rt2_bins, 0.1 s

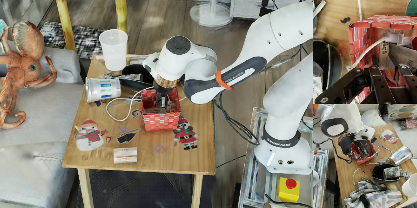R 445 67 49, 24 -22 -95, -30 91 -29, 22. Camera 173 1081 1066, 19 -69 -70, -96 -26 0

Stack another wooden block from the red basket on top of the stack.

0 128 128 128 128 128 128 196
